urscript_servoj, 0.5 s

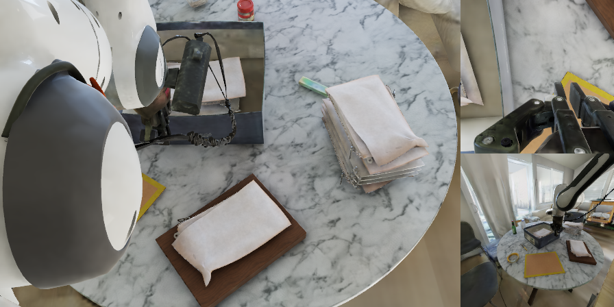R joints -28 4 30 -136 -3 140 -81, 503 25 149, 0 -1 -100, -100 7 0, 14. Camera -10 -192 869, 55 10 -83, 5 -99 -9
servoj([-0.4803, 0.0732, 0.5302, -2.3693, -0.0599, 2.4445, -1.4155])
rq_move(214)

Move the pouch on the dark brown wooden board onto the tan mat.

servoj([-0.4714, -0.1582, 0.5184, -2.6449, 0.1413, 2.5185, -1.6857])
